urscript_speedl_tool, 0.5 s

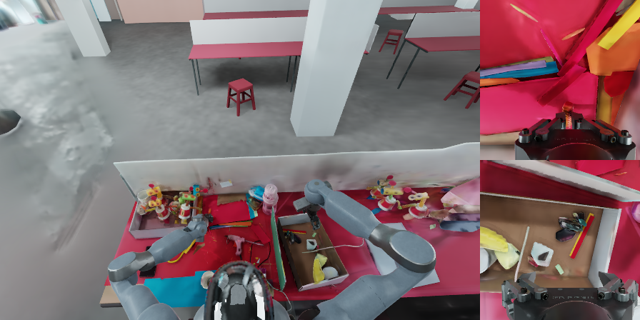R 333 1020 563, 12 99 9, -30 -5 95, 94. L -222 1221 730, 4 71 70, -100 0 6, 10. Camera 1245, -1 71 71, 100 2 0

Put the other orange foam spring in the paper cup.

speedl(in_tool([0.000, 0.000, 0.000, 0.00, 0.00, 0.00]), a=5) # right
rq_move(22) # right
speedl(in_tool([0.025, 0.000, -0.120, 0.00, 0.00, 0.00]), a=5) # left
rq_move(249) # left
